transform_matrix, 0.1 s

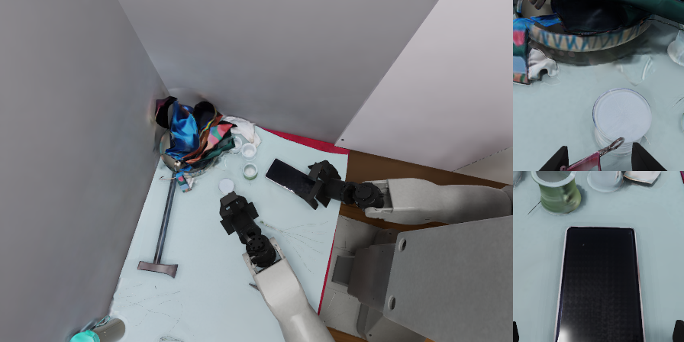R 352 -199 76, 76 -16 -63, -21 -98 0, 89. L 557 -72 81, 65 -54 -53, -65 -76 -1, 38. Camera 428 52 966, 8 -25 -96, -95 -30 0
right matrix: 0.621 -0.206 0.757 0.352 -0.131 -0.979 -0.159 -0.199 0.773 0.000 -0.634 0.076; gripper: 0.089
left matrix: 0.398 -0.647 0.651 0.557 -0.350 -0.762 -0.545 -0.072 0.848 -0.011 -0.529 0.081; gripper: 0.038

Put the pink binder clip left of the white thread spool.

right matrix: 0.617 -0.206 0.759 0.354 -0.135 -0.978 -0.156 -0.199 0.775 -0.006 -0.632 0.078; gripper: 0.090
left matrix: 0.409 -0.642 0.648 0.554 -0.349 -0.767 -0.539 -0.071 0.843 -0.006 -0.538 0.079; gripper: 0.000
